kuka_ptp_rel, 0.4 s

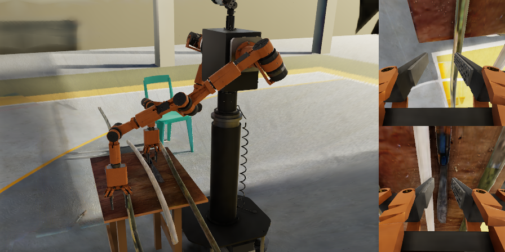R joints 110 -96 -94 -79 -4 100 94, 355 -210 50, 1 0 -100, -100 -1 -1, 35. L joints -142 -103 143 -11 -38 62 71, 616 243 81, 0 1 -100, -100 9 0, 51. Torso joints 21. Base. Camera 773 1536 911, -33 -88 -34, -94 35 0

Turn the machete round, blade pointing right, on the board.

R: PTP_REL {A1 -0.53, A2 0.99, A3 -0.91, A4 4.67, A5 1.41, A6 -5.02, A7 1.44}
R: GRIP(36.6)
L: GRIP(52.8)
